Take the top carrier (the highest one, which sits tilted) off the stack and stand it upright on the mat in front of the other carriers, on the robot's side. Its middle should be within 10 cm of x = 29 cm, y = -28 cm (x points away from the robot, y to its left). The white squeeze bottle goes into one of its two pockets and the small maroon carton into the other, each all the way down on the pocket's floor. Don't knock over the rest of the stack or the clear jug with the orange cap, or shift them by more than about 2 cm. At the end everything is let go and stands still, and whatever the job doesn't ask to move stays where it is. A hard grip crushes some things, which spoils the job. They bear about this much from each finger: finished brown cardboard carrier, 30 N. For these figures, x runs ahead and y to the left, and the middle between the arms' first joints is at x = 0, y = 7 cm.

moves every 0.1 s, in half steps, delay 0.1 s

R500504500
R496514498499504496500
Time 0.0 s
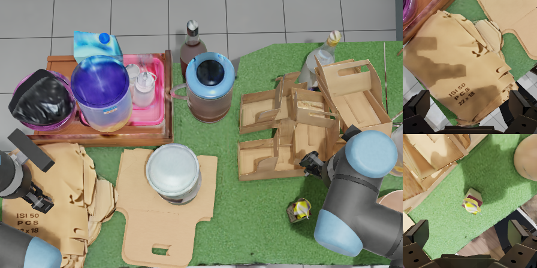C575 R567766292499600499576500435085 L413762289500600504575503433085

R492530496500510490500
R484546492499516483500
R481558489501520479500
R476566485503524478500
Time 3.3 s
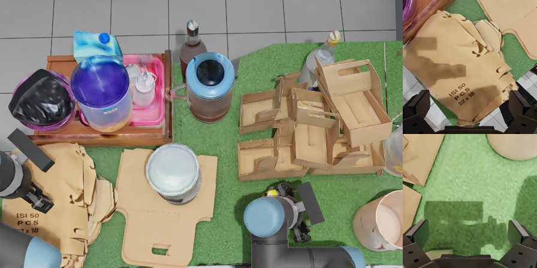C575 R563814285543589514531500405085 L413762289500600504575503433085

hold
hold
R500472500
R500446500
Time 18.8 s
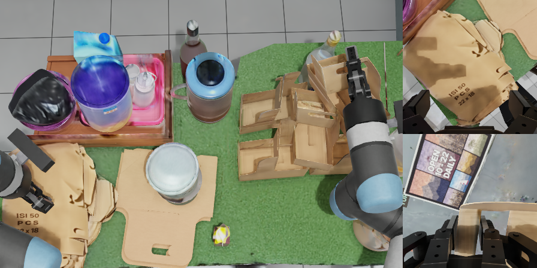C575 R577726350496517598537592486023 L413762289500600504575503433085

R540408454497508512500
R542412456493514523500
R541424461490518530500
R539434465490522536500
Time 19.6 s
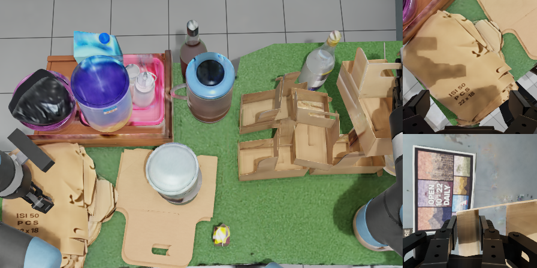C575 R590701336513528595500596472023 L413762289500600504575503433085

R487458460497542510500
R477466460500544503500
R475466461501544502500
R474468459500546500500
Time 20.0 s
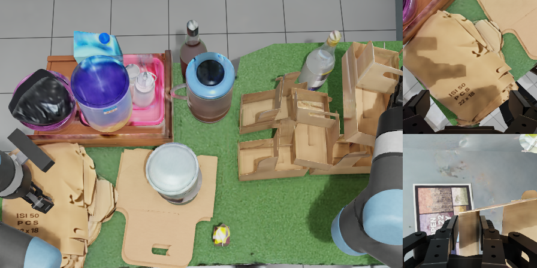C575 R587694329537530588487595473023 L413762289500600504575503433085

R474468459498546501500
R475470461498546501500
R475470461500544503500
R474472462500544500500
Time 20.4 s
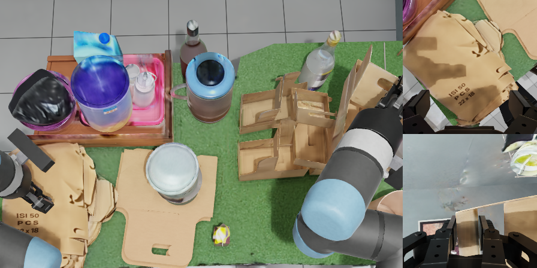C575 R583689322560531573479595477023 L413762289500600504575503433085

R475470461498544501500
R475472461498546501500
R475470461500546503500
R474472462500544500500
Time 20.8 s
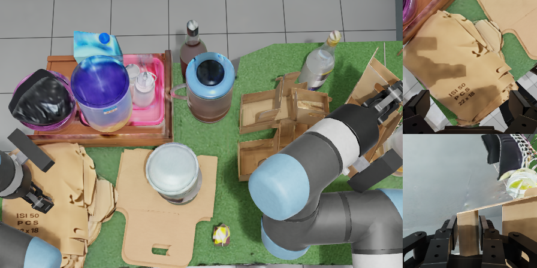C575 R578684315578533553472595483023 L413762289500600504575503433085

R474470462500544500500
R476472465500540500500
R483478475501530502500
R484482479501526502500
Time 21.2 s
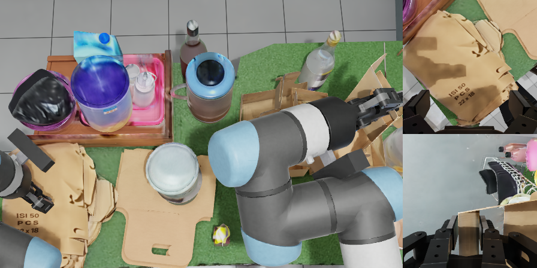C575 R574679309589533532469594490023 L413762289500600504575503433085

R488488484500520500500
R483484478500526500500
R488488481500520500500
R482480476501526502500
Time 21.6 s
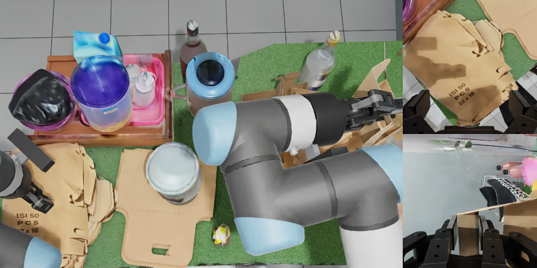C575 R572677305593533518467594494023 L413762289500600504575503433085

R489488483500518500500
R482480476501528502500
R480480470498536501500
R473472465501542502500
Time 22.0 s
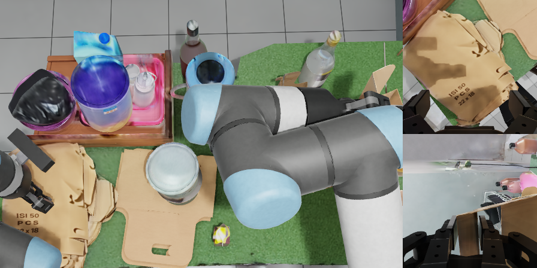C575 R569673301594534502466594500023 L413762289500600504575503433085

R477478467500536500500
R487488483500520500500
R495496494500508500500
hold
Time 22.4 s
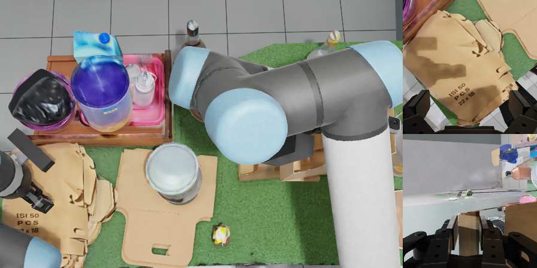C575 R566670297593534487466594505023 L413762289500600504575503433085

hold
hold
hold
hold
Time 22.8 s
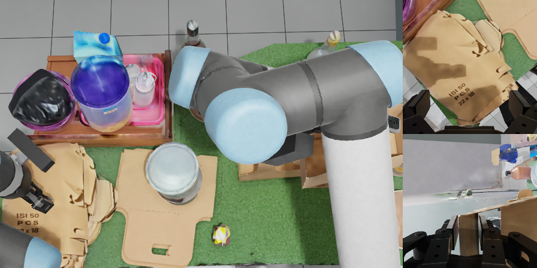C575 R566671297593534488466594505023 L413762289500600504575503433085

hold
hold
hold
hold
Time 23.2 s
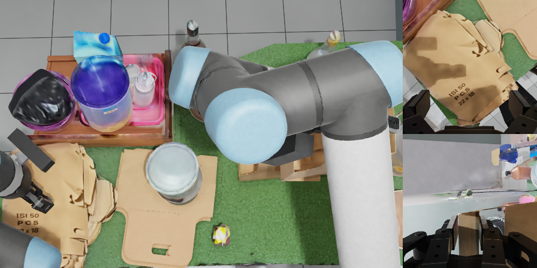C575 R566671297593534488466594505023 L413762289500600504575503433085

hold
hold
hold
hold
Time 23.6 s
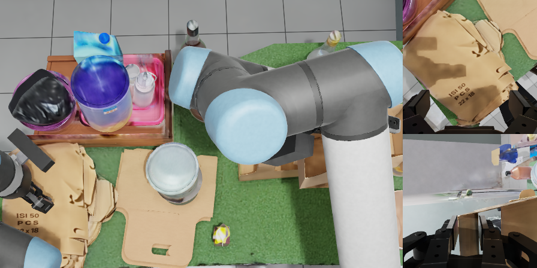C575 R566671297593534488466594505023 L413762289500600504575503433085

hold
hold
hold
hold
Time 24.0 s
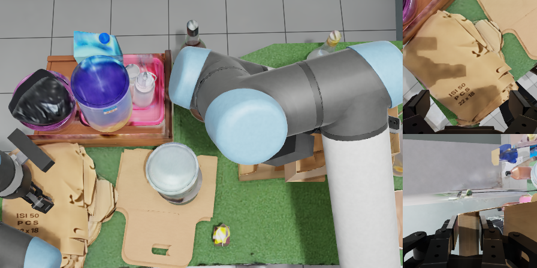C575 R566671297593534488466594505023 L413762289500600504575503433085

hold
hold
hold
hold
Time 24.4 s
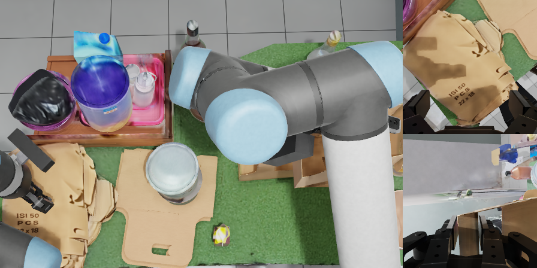C575 R566671297593534488466594505023 L413762289500600504575503433085

hold
hold
hold
hold
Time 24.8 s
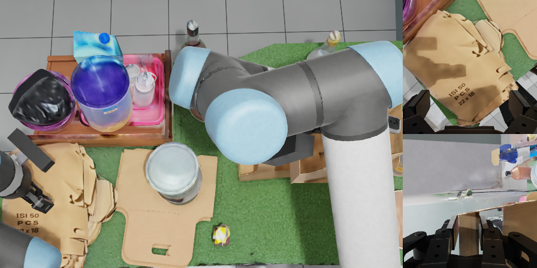C575 R566671297593534488466594505023 L413762289500600504575503433085

hold
hold
hold
hold
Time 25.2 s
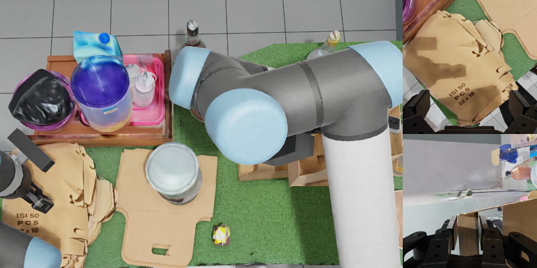C575 R566671297593534488466594505023 L413762289500600504575503433085

hold
hold
hold
hold
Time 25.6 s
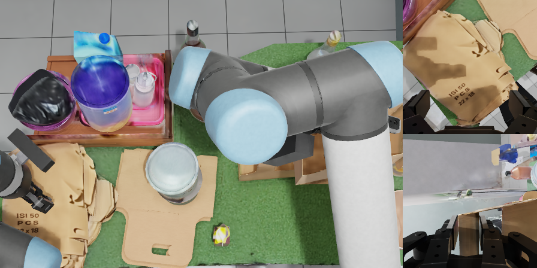C575 R566671297593534488466594505023 L413762289500600504575503433085

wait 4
R499504498
R494518495
R490536490
R484558482499500498500
R482574473499500496500
R480592465498500494500
